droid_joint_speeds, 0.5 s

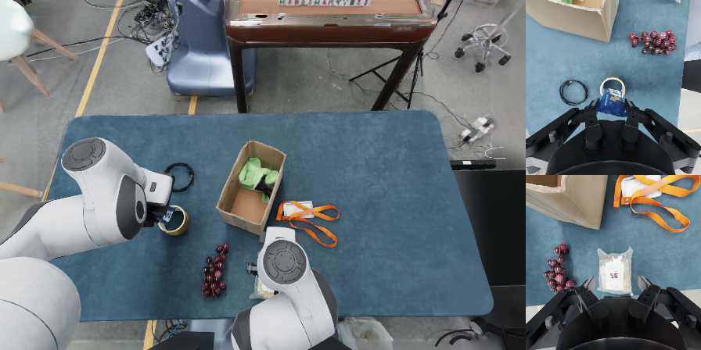R joints 18 -10 19 -165 10 155 -14, 289 -49 105, 0 1 -100, -7 -100 -1, 85. L joints 64 -12 -63 -147 -17 140 65, 443 270 166, 0 -1 -100, -100 8 -1, 50. Camera 250 -20 880, 39 1 -92, 3 -100 0

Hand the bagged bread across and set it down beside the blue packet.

[-0.01, 0.05, 0.01, -0.01, -0.04, 0.06, 0.02, 0.00, 0.01, 0.03, -0.02, 0.00, 0.02, 0.02, -0.02, 0.41]
